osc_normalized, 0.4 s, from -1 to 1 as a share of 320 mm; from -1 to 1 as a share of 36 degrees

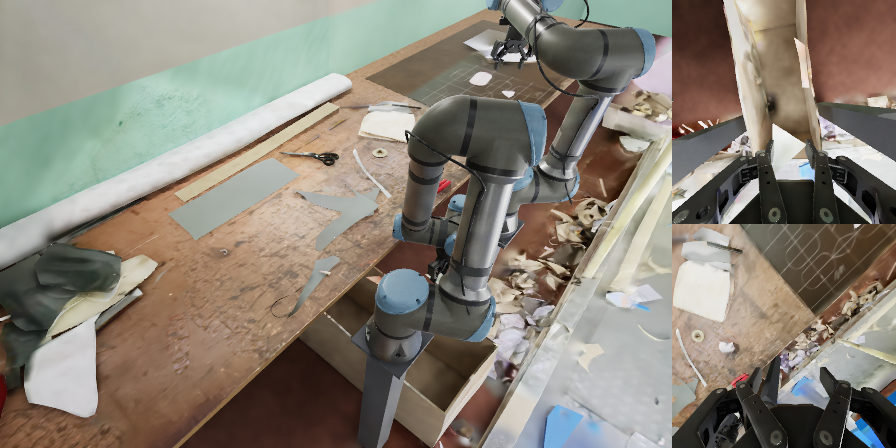R 246 -714 357, -1 0 -100, -70 -72 0, 87. L 47 -46 -91, 3 6 -100, -15 -99 -7, 50. Camera -257 819 962, 48 -54 -69, -75 -67 0

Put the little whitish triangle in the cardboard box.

[0.000, 0.000, 0.000, 0.000, 0.000, 0.000, -1.00, -0.139, 0.033, -0.301, 0.044, -0.031, -0.057, 0.77]
